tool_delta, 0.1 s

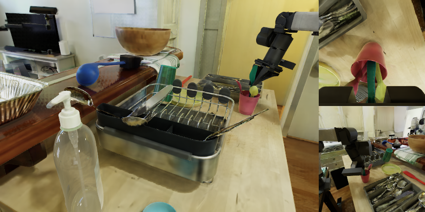R 364 243 719, -31 95 -7, 51 11 -85, 10. Camera 380, 1 44 90, 100 -2 0

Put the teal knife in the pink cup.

R503493503500498500490
